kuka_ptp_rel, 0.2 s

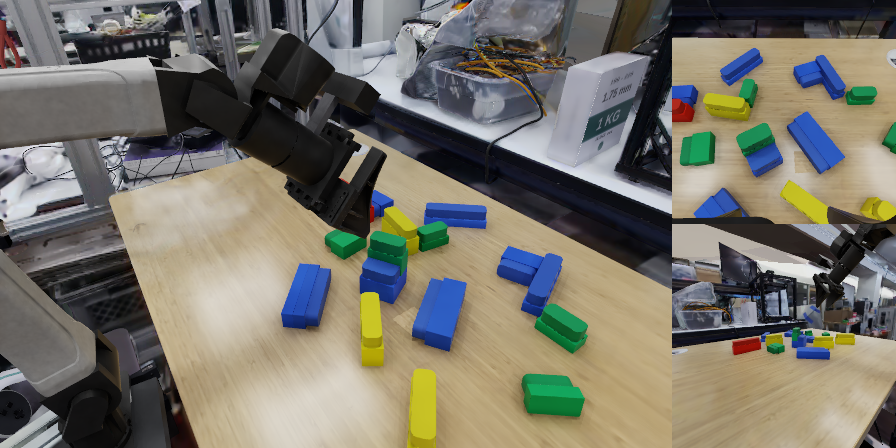R joints 1 77 73 -38 -5 -5, 361 18 209, 74 10 -67, 14 -99 0, 74. Camera 161 -406 514, 34 76 -55, 90 -43 -5

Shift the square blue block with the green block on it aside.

PTP_REL {A1 0.02, A2 3.61, A3 0.22, A4 1.80, A5 -3.27, A6 -3.85}
